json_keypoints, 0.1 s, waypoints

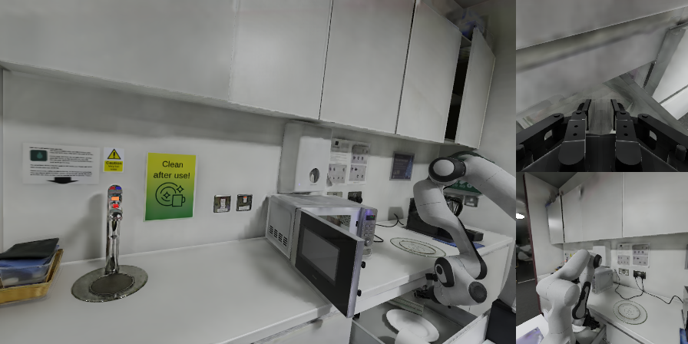R 322 26 -132, 71 -44 -56, -53 -85 0, 24. Camera -194 1327 489, 84 -53 -10, -52 -85 10
{"arm": {"points": [236.7, 78.0, -64.7, 333.0, 44.3, -131.6, 310.1, 7.1, -131.7]}}

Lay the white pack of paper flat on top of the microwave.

{"arm": {"points": [226.2, 82.4, -60.0, 316.6, 42.9, -131.7, 290.4, 7.3, -131.6]}}
